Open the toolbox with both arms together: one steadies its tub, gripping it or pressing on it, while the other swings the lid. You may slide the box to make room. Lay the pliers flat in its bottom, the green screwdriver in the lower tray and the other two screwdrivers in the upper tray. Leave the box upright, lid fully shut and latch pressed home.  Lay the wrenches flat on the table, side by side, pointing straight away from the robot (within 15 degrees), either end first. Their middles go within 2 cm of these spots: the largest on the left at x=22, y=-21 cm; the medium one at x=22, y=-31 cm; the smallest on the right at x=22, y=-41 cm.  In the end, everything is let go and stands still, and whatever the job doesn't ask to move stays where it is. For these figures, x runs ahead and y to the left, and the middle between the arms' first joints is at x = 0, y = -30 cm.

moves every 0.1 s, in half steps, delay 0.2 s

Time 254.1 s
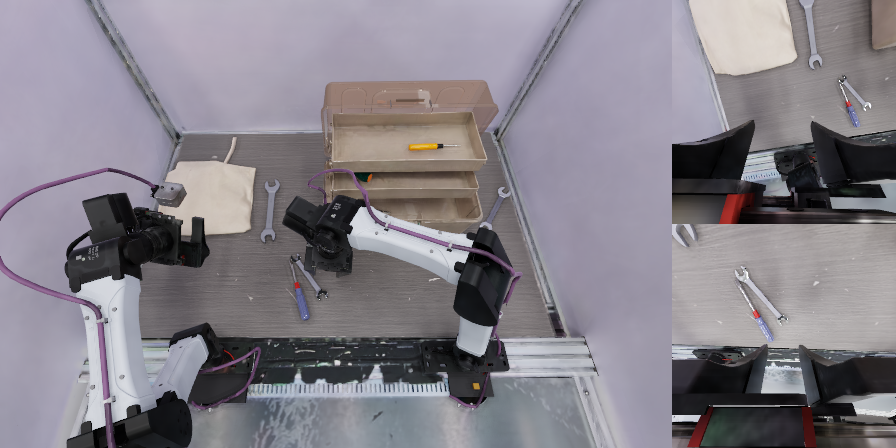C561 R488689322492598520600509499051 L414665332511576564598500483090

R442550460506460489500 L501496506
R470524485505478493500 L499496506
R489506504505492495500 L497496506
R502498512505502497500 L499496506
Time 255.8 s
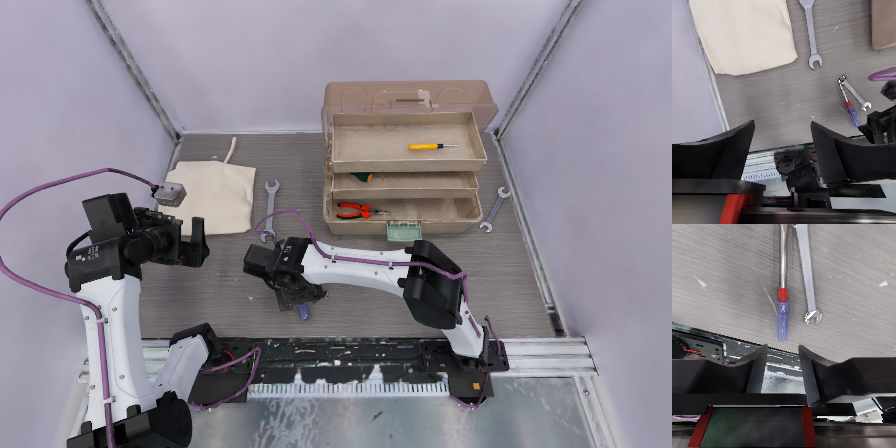C561 R475702310492598518594502533051 L414665332511576564598501483090

R513502508501506494500 L499498506
R511502506501506494500 L499496506
R511502506501506494500 L499496506
R511502506501506494500 L499498506
R511502506501506494500 L499498506
R511502506501506494500 L499496506
R512502504501506494500 L499496506
R512502502501506494500 L499496506
R508502501 L499496506
R506502501 L499498506
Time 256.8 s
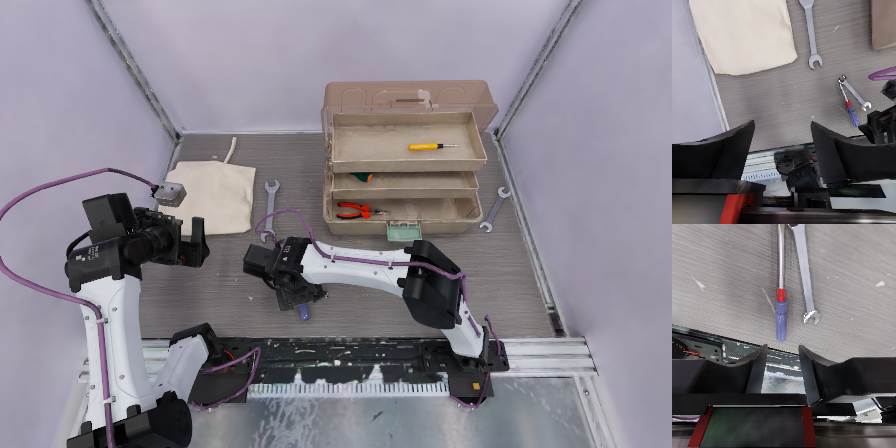C561 R475702310493598519595500532051 L414665332511576564598501483090

L497496506
L499498506
R514536490499506496500 L499498506
R524570480498510489500 L499498506
R524584478498510489500 L499498506
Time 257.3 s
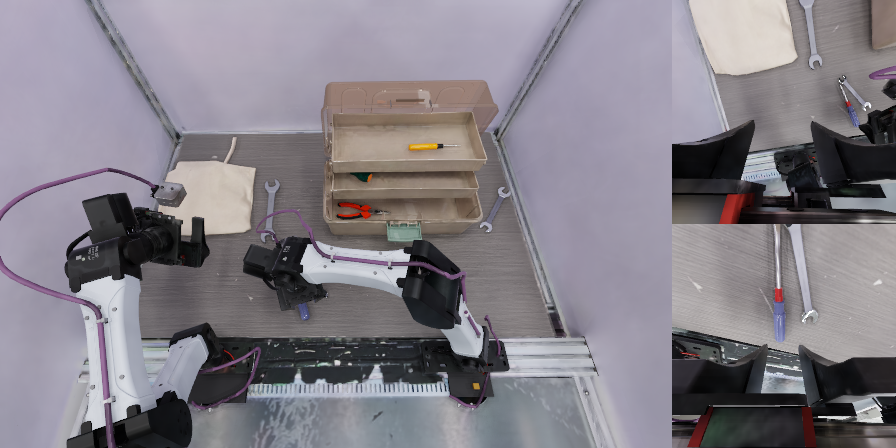C561 R475702310494598519595499531051 L414665332511576564598500483090

R517582483499508492500 L499498506
R502562488 L499496506
R495546491 L497496506
R498542498 L499498506
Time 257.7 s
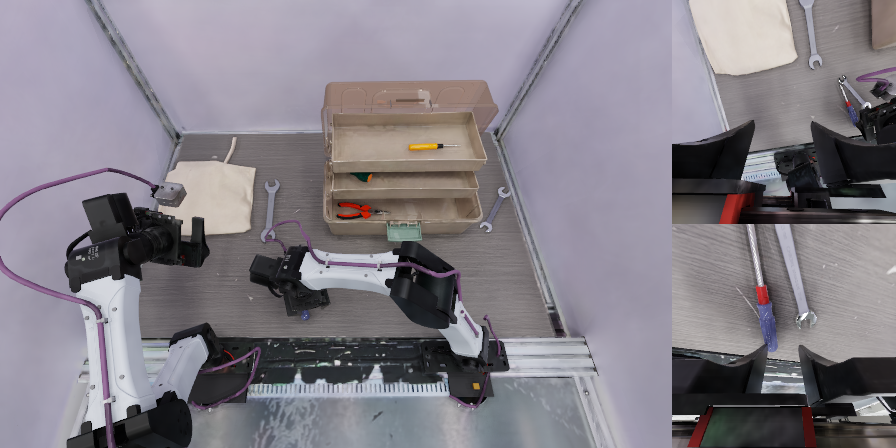C561 R479712309501598518596494527051 L414665332511576564598500483090

R502542498 L499498506
R504544499 L499496506
R506544499 L499498506
R507542497 L499496506
